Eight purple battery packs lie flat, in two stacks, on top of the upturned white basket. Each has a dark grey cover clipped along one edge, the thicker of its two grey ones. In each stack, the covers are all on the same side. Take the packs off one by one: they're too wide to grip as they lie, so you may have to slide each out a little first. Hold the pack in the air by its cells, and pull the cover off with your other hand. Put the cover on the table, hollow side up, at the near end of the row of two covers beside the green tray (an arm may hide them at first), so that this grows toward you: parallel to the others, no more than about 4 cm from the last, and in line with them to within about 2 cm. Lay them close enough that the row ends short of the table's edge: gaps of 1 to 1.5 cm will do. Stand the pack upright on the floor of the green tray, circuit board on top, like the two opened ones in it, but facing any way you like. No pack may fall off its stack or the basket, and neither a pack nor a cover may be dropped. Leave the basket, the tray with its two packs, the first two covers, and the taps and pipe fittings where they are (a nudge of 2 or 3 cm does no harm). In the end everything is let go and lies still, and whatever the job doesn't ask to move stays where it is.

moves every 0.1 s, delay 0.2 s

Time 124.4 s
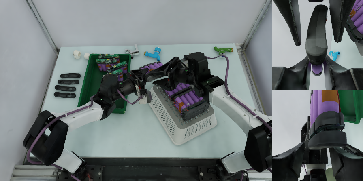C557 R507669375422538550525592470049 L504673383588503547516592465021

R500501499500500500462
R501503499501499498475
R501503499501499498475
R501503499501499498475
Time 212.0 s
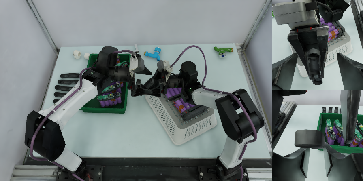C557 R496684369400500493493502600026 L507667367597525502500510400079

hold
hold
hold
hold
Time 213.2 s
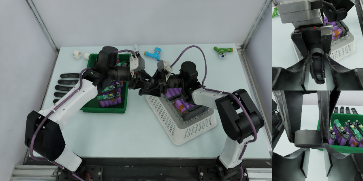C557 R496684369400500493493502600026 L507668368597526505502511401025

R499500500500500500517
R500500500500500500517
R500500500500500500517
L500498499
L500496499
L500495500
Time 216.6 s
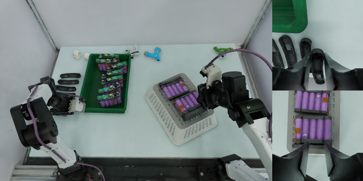C557 R555679354464563569588500547031 L401727365523597509494511401025

L494502489496499503490
L495502490496499502490
L497502491496499501490
L500502492497500500490
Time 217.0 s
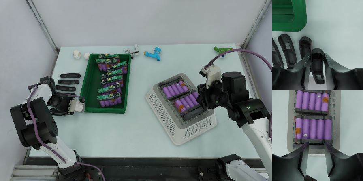C557 R555679354463563569588500547031 L399727364521597509494510401025

L502502493
L502502495
L502501496
L501500498
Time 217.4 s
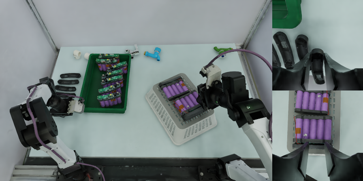C557 R555679354463563569588500547031 L399728363520598507494508400025

hold
hold
hold
hold
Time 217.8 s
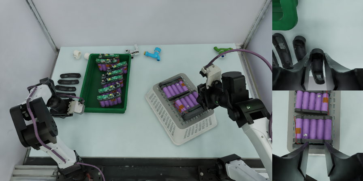C557 R555679354463563569588500547031 L399728362520598506494507400025

L503504501499499499490
L504509501497498499490
L504513501496499498490
L504516501494499498490
L503517501494499497490
L503515503495499498490
L501509505497498499490
L501504507
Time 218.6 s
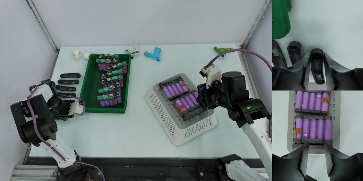C557 R555679354463563569588500547031 L400732361523597500494501400025

L500501508
L500501508
L500501508500498500514
L500501508501499500511
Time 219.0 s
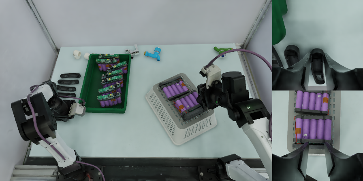C557 R555679354463563569588500547031 L400734360524597498494499400025

L500501507501499500511
L500499505
L500497505
L499497505
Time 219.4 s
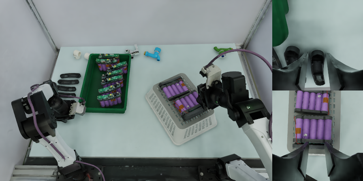C557 R554679354463563568588500548031 L400735361524597497496498400036

L500492501503500501500
L500488497504500501500
L500479495507500502500
L501471493509500503500
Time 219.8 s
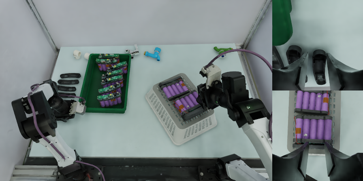C557 R554679354463563568588500548031 L400734362523597498496499400036

L504464488506500501500
L508463483500500498500
L526459483504503493520
L542451489512506489520
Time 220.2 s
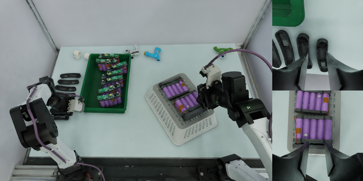C557 R554679354463563568588500548031 L399725363519598508496509400036

L561444493523509486515
L573444493529511484500
L581457489530511482500
L583468490529511481500
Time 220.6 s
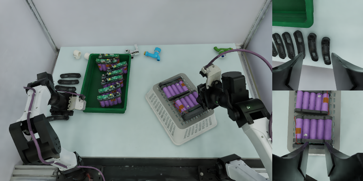C557 R554679354463563568588500548031 L411706362526593526489530405055

L584475495531510480500
L583475501533509480500
L584476502535507479500
L584474504536505477500
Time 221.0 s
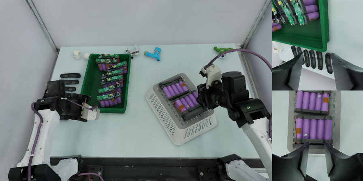C557 R554679354463563568588500548031 L433697358542579544483555418055

L583472503536504475500
L578468504536501474500
L576463503536500472500
L574457501537499469500
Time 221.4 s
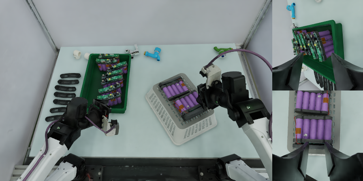C557 R554679354463563569588500548031 L463693352565553555483580442055

L571454498537500468500
L570452495537501467500
L572458490537503469500
L578462482538506471500
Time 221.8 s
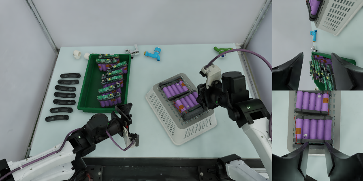C557 R554679354463563569588500548031 L487691347578528555492593465055

L578477485532507478500
L576487491527507484500
L565497501520505491500
L551495513513501495500
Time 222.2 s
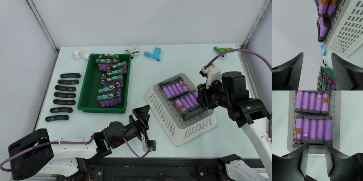C557 R554679354463563569588500548031 L510696344585512551497598482055

L519472516511497491500
L505462514509496489500
L497473511507496491500
L494480510506496494500
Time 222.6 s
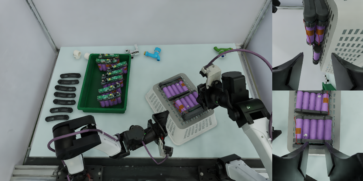C557 R554679354463563569588500548031 L524700344588510546495599489055

L494480510506495494500
L494481510505496494500
L494482509505496494500
L496485506503497495500
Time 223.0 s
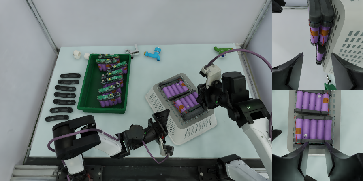C557 R554679354463563569588500548031 L524699345588508547496599490055

L498489502502498496500
L499494500
L500497499
hold
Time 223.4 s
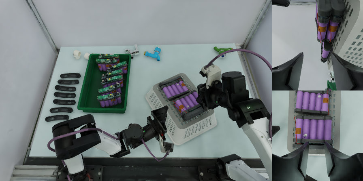C557 R554679354463563569588500548031 L523696347586503550500600493055

hold
L501501498
L501501498
hold
R507508507495497497470 L508501502501501501500
R515517514490495494470 L515502506501501502500
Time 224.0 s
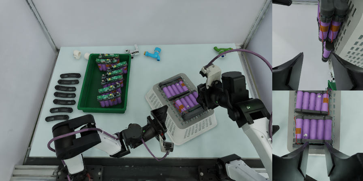C557 R554679354463563569588500548031 L523695347586502551501600494055

R529528529483496490480 L522502510
R541540538477497486500 L527508512502501504500
R533546532480498488500 L524518512501500506500
R522547522485498491500 L521522511500500506500
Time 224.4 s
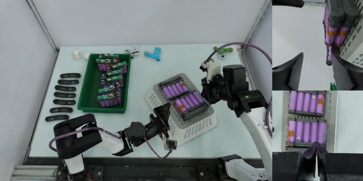C557 R559681361465569563587499549000 L527691349586498551505600496055

R507538503493498495500 L516524510499500506500
R500534497498500497500 L514524509499500505500
R494530490497501498500 L509521507499500505500
R489523485495502498500 L505517506499500504500
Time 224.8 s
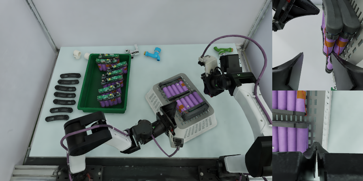C557 R565694370471580552587500549000 L533694351586499551503600497055

R487509487497502498500 L502512504499500503500
R487505488498503499500 L502510504
R488506487498504499500 L502509504
R488507486497504499500 L501510504
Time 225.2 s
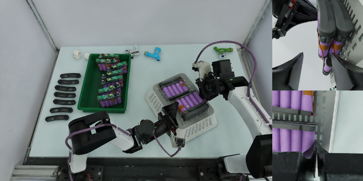C557 R560699368471582550586499552000 L534696352586500551502600496055

R485508484497503500500 L501509504
R484508483496503500500 L501508502
R490509484496502500500 L501505500
R495509486495502500500 L502502498
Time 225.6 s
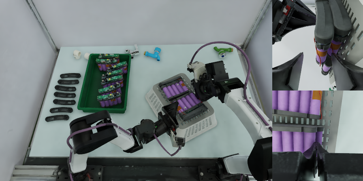C557 R555699367472581551586498551000 L534698353586501552501600496055

R500509488495502500500 L501501498
R502509488495502500500 L501501498
R506499486494501500500
R509488484492501500500
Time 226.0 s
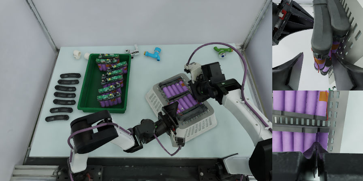C557 R553699367472581551586498551000 L535698353586502551500600496055

R509469476497502503540
R507451470504502506540
R503443458512503510540
R500441449516504512513
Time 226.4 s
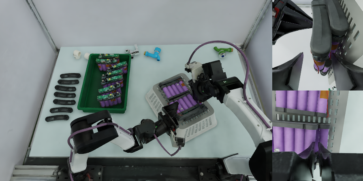C557 R553694364471581550586499551022 L535699353586502551500600496055

R498452452515503511509
R497468456511501508500
R500494472502501503500
R503509486496503500500
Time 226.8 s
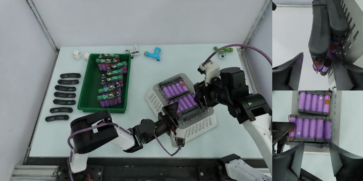C557 R553672352462562569587498550050 L535699353586502551500600496055

R505518496492504498500
R506518498492504497500
R505515498494503497500
R505513497495502497500
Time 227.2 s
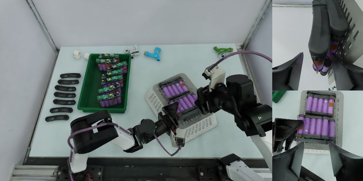C557 R552669347459558571587499550050 L535699353586502551500600496055

R505511498496502498500
R503508498497501499500
R502504499
hold
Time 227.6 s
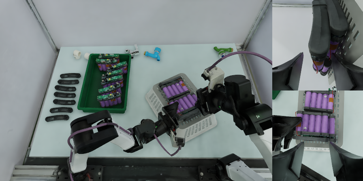C557 R552671346461561569587500549050 L535699353586502551500600496055

hold
hold
hold
L500501500500500500460
L500503500501500500460
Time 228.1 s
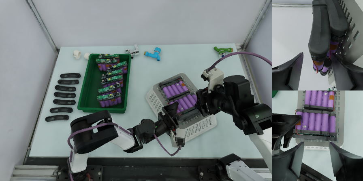C557 R553672346462562568587500549050 L535699353586502551500600496055

L500503500500500500460
L500502500501500499477
L497491499501500498478
L495482498501500497478
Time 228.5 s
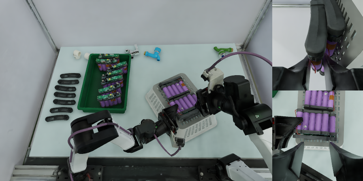C557 R553672346462562568587500549050 L535699353586504551498600496022

R493492504496508506522 L492471497502500495490
R487485508492516512522 L489461495502500494490
R475472515487526521517 L481449490502501493490
R466459520484533527500 L475438485503502491490
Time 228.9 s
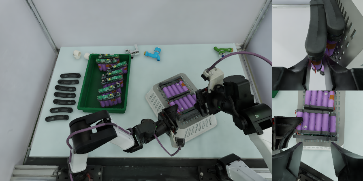C557 R552672346462563568589503546063 L534699353586506551496600495022

R459452524483537531500 L464431494498504488490
R456453526482540533500 L458428505493506484490
R453462530482540534500 L457438529487508481490
R450468532482540535500 L457453551483507481490
